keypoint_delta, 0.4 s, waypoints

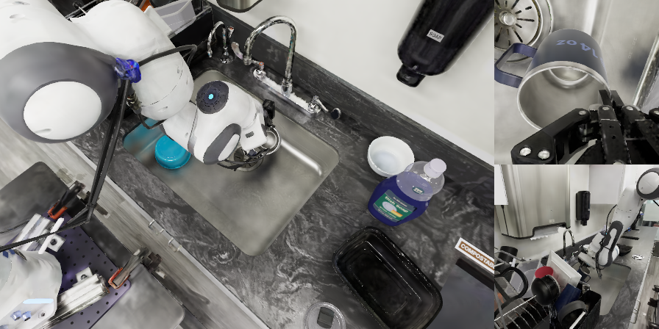R 67 778 533, 40 84 37, 39 -52 76, 5. Camera 781, 0 89 46, 100 0 0

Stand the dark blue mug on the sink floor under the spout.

R496487500495501503491507495
